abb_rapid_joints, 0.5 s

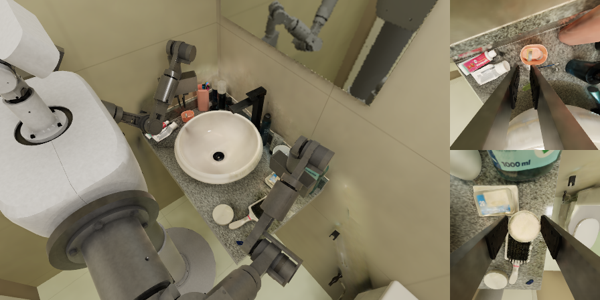R joints 142 -95 -100 -71 4 115 10, 539 -207 99, 14 0 -99, 4 -100 0, 45. L joints 43 103 67 88 -145 123 -43, 448 420 129, 2 6 -100, 95 -31 0, 14. Camera 71 -413 955, 37 47 -80, 79 -61 0
T_ROB_R: MoveAbsJ [141.5,-95.1,-99.8,-71.4,3.7,115.1,10.1], vmax, fine, tool0;
T_ROB_R: g_MoveTo 44.7;
T_ROB_L: MoveAbsJ [43.1,103.0,66.9,88.0,-144.9,123.3,-42.6], vmax, fine, tool0;
T_ROB_L: g_MoveTo 13.7;

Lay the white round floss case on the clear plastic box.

T_ROB_R: MoveAbsJ [148.2,-98.7,-104.2,-57.2,8.9,107.2,-3.9], vmax, fine, tool0;
T_ROB_R: g_MoveTo 38.4;
T_ROB_L: MoveAbsJ [43.4,102.9,66.8,87.9,-145.0,123.2,-42.4], vmax, fine, tool0;
T_ROB_L: g_MoveTo 13.6;
